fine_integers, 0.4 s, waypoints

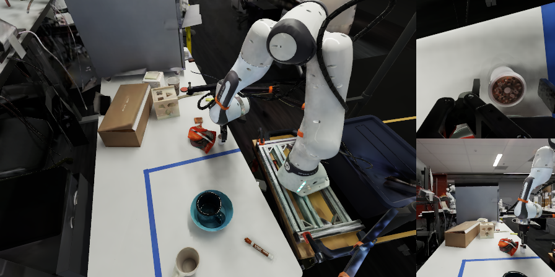R 256 -317 51, -1 2 -100, 14 99 2, 68. Camera 469 434 899, -11 -66 -74, -99 17 0
25564,-31734,5089,-2162,-31212,-325,6772

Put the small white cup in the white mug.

25659,-32203,5161,-2170,-31301,-71,2770
